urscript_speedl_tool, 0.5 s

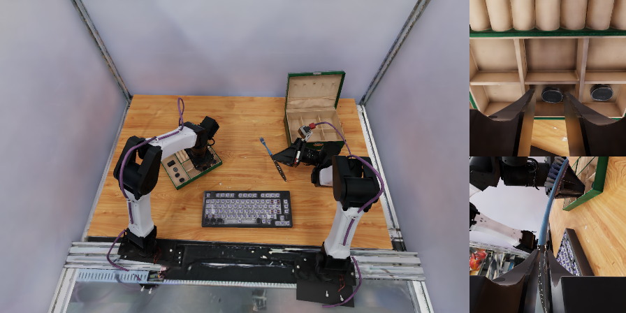R 130 820 487, -94 -3 33, 7 96 29, 9. L -154 931 509, -15 97 20, 84 1 54, 29. Camera 954, -2 86 51, 100 3 0

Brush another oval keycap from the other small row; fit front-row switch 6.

speedl(in_tool([-0.003, -0.002, 0.003, 0.00, -0.01, 0.00]), a=5) # right
rq_move(255) # right
speedl(in_tool([0.002, 0.000, -0.006, 0.00, 0.01, -0.01]), a=5) # left
rq_move(255) # left
